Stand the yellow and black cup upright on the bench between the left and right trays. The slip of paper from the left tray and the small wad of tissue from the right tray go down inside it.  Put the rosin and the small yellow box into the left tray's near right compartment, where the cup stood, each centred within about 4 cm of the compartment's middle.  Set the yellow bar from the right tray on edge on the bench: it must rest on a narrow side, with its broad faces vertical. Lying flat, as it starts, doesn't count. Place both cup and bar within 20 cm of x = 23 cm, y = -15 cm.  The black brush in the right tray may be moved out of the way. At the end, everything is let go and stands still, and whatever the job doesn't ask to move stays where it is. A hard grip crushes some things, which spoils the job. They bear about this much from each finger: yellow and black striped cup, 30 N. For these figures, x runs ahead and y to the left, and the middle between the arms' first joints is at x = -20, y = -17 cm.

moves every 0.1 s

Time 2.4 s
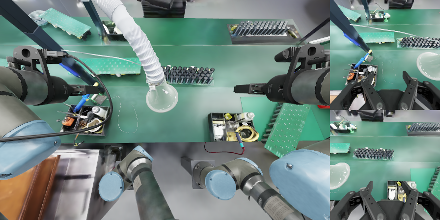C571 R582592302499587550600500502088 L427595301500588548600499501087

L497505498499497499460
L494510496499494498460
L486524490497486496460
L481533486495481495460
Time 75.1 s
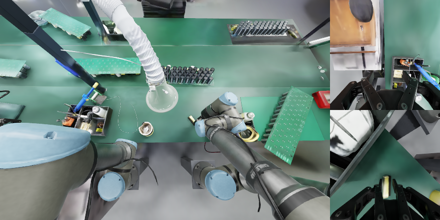C571 R562692290475595482422469445035 L332639260500600500500500600087

R499476500
R497480501501503499540
R496487501502505498540
R497495501504509497540
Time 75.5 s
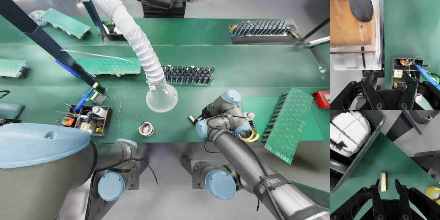C571 R561685291475596485419471448056 L332639260500600500500500600087

R498498500504511497538
R499500500505513497525
R499500500504512496513
R499500500505512496500
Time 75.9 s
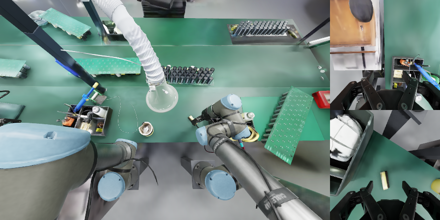C571 R560685291478597494411477460088 L332639260500600500500500600087

R498500500504512496500
R498500500505512497500
R498500500504512497500
R499500500505512497500
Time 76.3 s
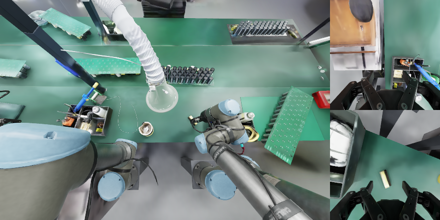C571 R559684291482598503405483473088 L332639260500600500500500600087

R499500500504513496500
R499500500505513496500
R498500500504512496500
R498501500505514496500
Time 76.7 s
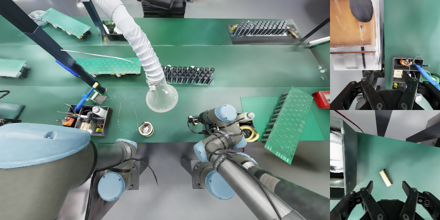C571 R558684292488599511401489488088 L332639260500600500500500600087

R497501500506515496500
R496501500509524493500
R494500501511530491500
R493501501514538489500
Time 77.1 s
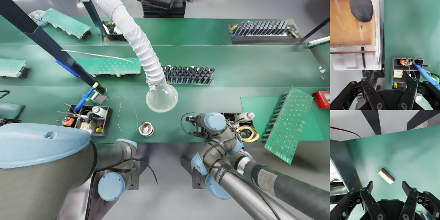C571 R556684292503597525402498520088 L332639260500600500500500600087

R495501501510527493500
R495500500511529492500
R498500500507519494500
R494499501511526492500
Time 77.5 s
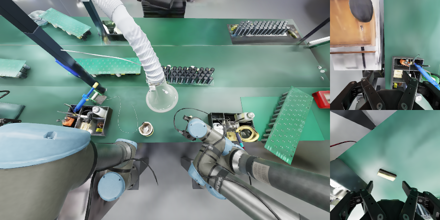C571 R555684292522592532414502551088 L332639260500600500500500600087

R495500501511528492500
R493499501512531492500
R496500501510526493500
R498500500506517495500
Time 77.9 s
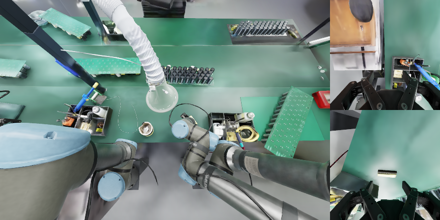C571 R553684292542585533437501578088 L332639260500600500500500600087

R498500500504511497500
R499500500502504499500
hold
hold
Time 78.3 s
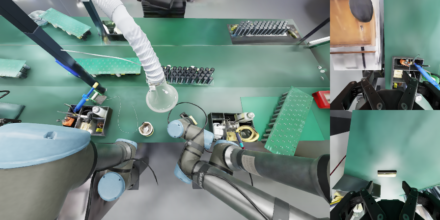C571 R552684292545583532442500582088 L332639260500600500500500600087

hold
hold
R503505501
R504510503
R509519506499499499500
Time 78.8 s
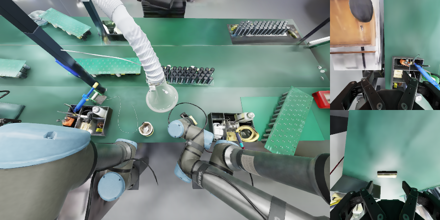C571 R553687293545583533442500582088 L332639260500600500500500600087

R512525507
R513525507
R511521507
R508514506
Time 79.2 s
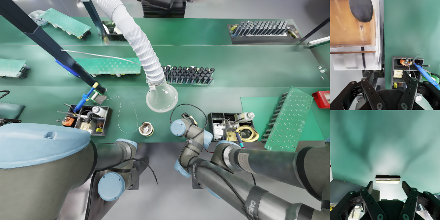C571 R557695296546583532442501581088 L332639260500600500500500600087

R507511504
R503505502500500500479
R502502501500500500479
R500499500500500500481
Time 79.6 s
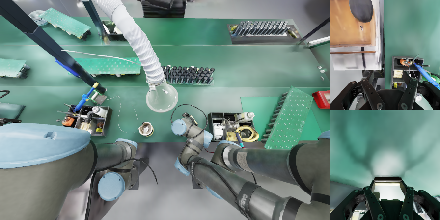C571 R558697296546583532442501581077 L332639260500600500500500600087

R500499500500500500490
R500500500500500500490
R500500500501500500490
hold
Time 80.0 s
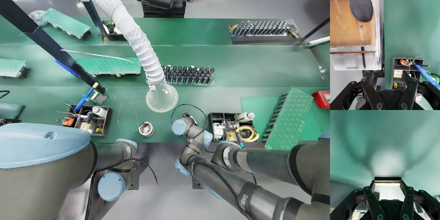C571 R558697296546583533442500581077 L332639260500600500500500600087

hold
hold
hold
R500494500
R500489500
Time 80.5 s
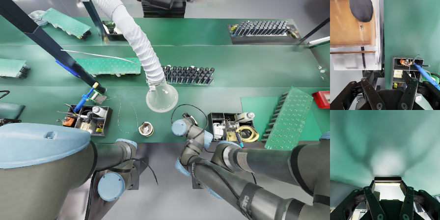C571 R559696296546582533442500581077 L332639260500600500500500600087

R497485501498499502490
R496487502497499503490
R495492502494499506490
R496496501493499507490
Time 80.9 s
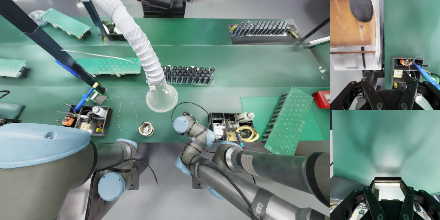C571 R557692297542586529441502580077 L332639260500600500500500600087

R496499501492498509490
R495498501492498509490
R495499501491498509490
R494499501491498509490
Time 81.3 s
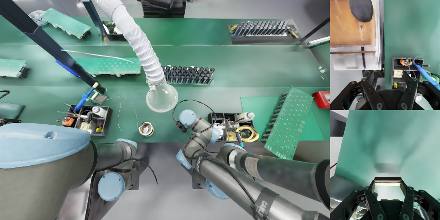C571 R556691297531593520438504579077 L332639260500600500500500600087

R492500502487497513490
R490500503484496517490
R485499504475495525490
R482499504470493530490
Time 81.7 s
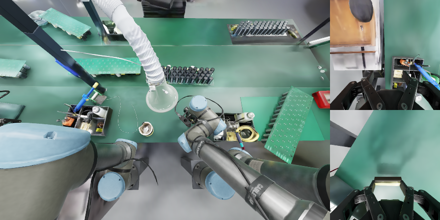C571 R552691298506600496433506574076 L332639260500600500500500600087

R479497505465493534490
R480498504466492534490
R482497504470494530490
R485498503474494526490
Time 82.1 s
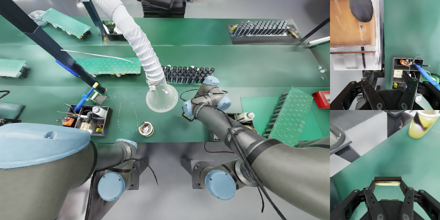C571 R545690299469584456424505564076 L332639260500600500500500600087

R489498502481496519490
R492499502485497515490
R495500501490498510490
R496500502492498508490
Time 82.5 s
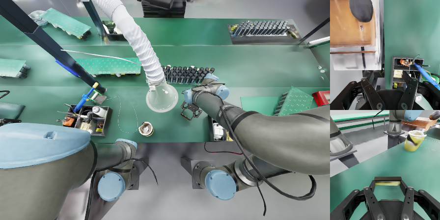C571 R542690300456567440420502560076 L332639260500600500500500600087

R497500501493498507490
R497500501493499507490
R496502501494499506490
R496504501495499505490
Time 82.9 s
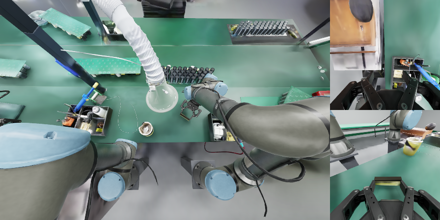C571 R540690300452558434419500559076 L332639260500600500500500600087

R497509501497499503490
R499514501
R500513500
R500511499
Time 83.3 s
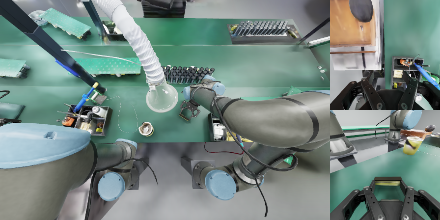C571 R540694300452556433419500558076 L332639260500600500500500600087

R500506499
R500503499
hold
hold
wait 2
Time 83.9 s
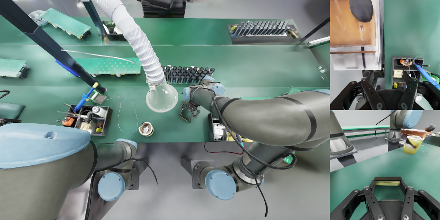C571 R540695300452556433419500558076 L332639260500600500500500600087

R500500500500500500514
R500500500500500500512
R500500500500500500512
hold
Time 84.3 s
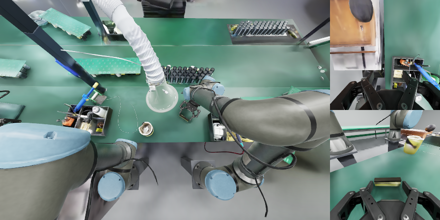C571 R540695300452556433419500558088 L332639260500600500500500600087

R502497504
R505494508
R510487515
R513484517
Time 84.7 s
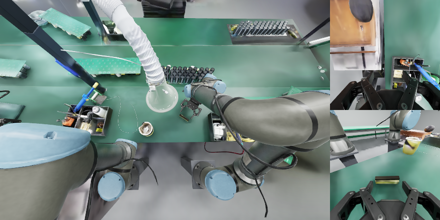C571 R542692303451556433419500559088 L332639260500600500500500600087

R516474521
R517467523
R516465523
R514469521
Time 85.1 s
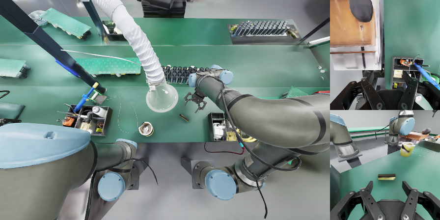C571 R548680311451556433419500559088 L332639260500600500500500600087

R510478514
R507485510
R503494504
R501497503
